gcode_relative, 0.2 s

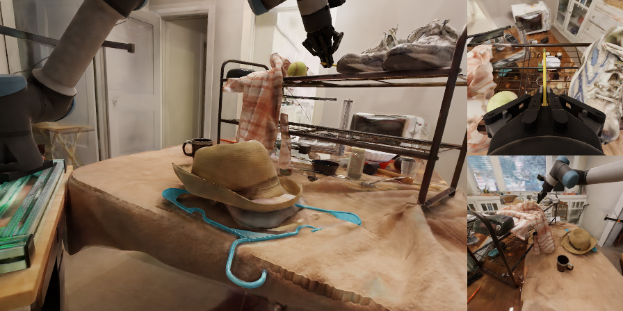R 847 231 371, 48 39 -79, 64 -77 1, 7. Camera 602 -591 237, -3 97 -22, 100 4 7

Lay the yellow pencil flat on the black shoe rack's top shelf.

G91 G1 X-0.1 Y-0.6 Z0.2 A0.0 B0.0 C0.0 S0.3
